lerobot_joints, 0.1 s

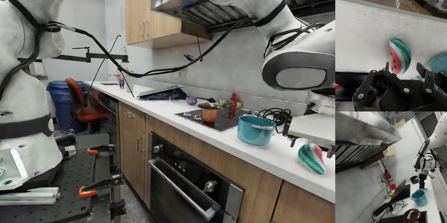R joints -34 45 12 -90 34 149 -80, 732 -263 36, 46 24 -85, -45 89 0, 74. Camera 200 -465 233, 37 89 -26, 93 -37 5
{"j1.pos": -33.6, "j2.pos": 44.7, "j3.pos": 11.9, "j4.pos": -89.7, "j5.pos": 33.6, "j6.pos": 149.1, "j7.pos": -80.1, "grip.pos": 84}

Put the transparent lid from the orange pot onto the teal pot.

{"j1.pos": -34.0, "j2.pos": 41.0, "j3.pos": 11.4, "j4.pos": -92.0, "j5.pos": 33.2, "j6.pos": 147.4, "j7.pos": -79.5, "grip.pos": 84}
